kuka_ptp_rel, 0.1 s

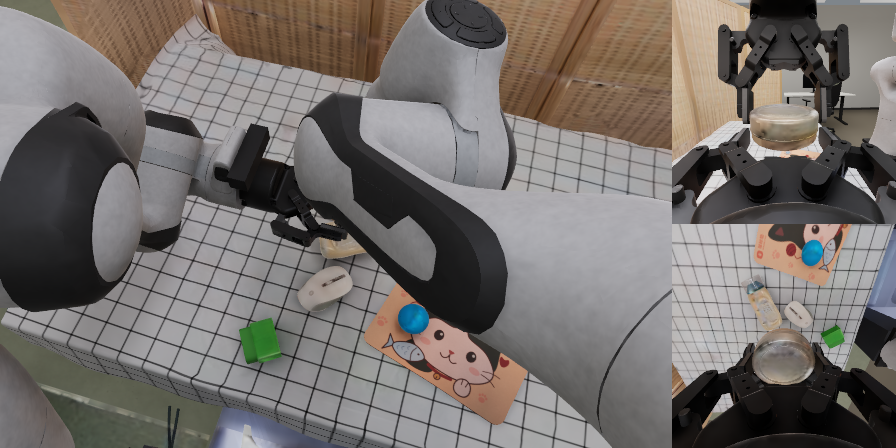R joints 10 2 25 -124 16 133 67, 452 103 261, -1 26 -97, -100 -4 0, 73. L joints -1 18 16 -136 -81 80 110, 452 103 233, 3 -100 0, -100 -3 0, 85. Camera 111 17 860, 44 14 -89, 30 -95 0

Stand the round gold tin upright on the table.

R: GRIP(32.6)
L: PTP_REL {A1 0.07, A2 0.00, A3 -0.03, A4 -0.01, A5 0.00, A6 0.00, A7 0.00}
L: GRIP(81.0)
